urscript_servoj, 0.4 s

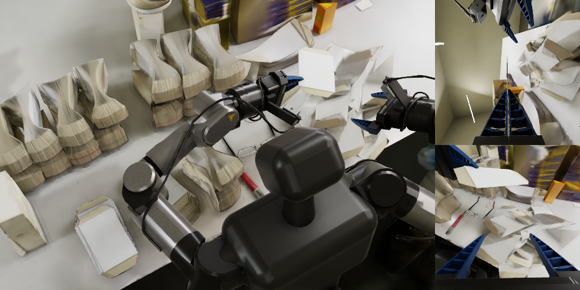R joints 50 -44 -70 -130 64 -66 52, 236 -409 180, 74 32 -59, 37 -93 -4, 101. L joints -85 30 -60 -91 -75 -25 18, 371 -263 255, 2 -96 -26, -13 26 -96, 2. Camera -317 385 1667, 39 -23 -89, -50 -87 0
servoj([0.8781, -0.7625, -1.2164, -2.2759, 1.1165, -1.1442, 0.9074]) # right
rq_move(0) # right
servoj([-1.4798, 0.5280, -1.0393, -1.5878, -1.3134, -0.4407, 0.3216]) # left
rq_move(251) # left

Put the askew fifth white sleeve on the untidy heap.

servoj([-1.7072, 0.4380, -1.2562, -1.5051, -1.3874, -0.4228, 0.2693]) # left
rq_move(255) # left
